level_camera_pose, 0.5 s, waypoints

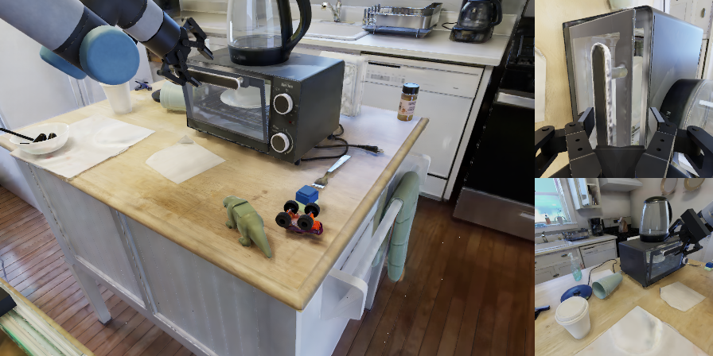R -156 210 781, 46 69 55, 41 -72 56, 60. Camera 419, -1 55 84, 100 2 0
R461552445546569555541428556060

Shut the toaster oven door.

R466551452542571557542429557060
